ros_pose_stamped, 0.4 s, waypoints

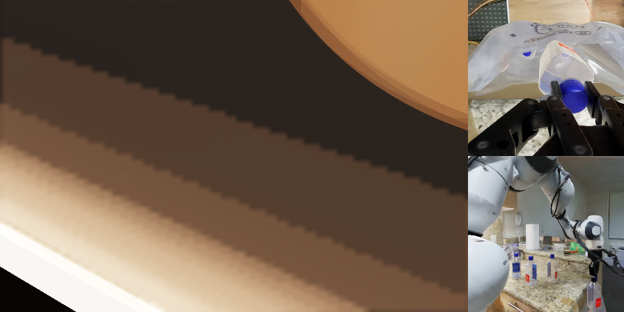R 600 -118 72, -3 -1 -100, -100 1 3, 30. Camera -23 871 741, 40 -67 -63, -86 -51 0
pose: {position: {x: 0.6004, y: -0.1180, z: 0.0723}, orientation: {x: 0.704, y: -0.710, z: -0.006, w: 0.013}}
gripper: {position: 0.0300}

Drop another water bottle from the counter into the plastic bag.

pose: {position: {x: 0.5998, y: -0.1167, z: 0.0602}, orientation: {x: 0.708, y: -0.706, z: 0.001, w: -0.001}}
gripper: {position: 0.0004}
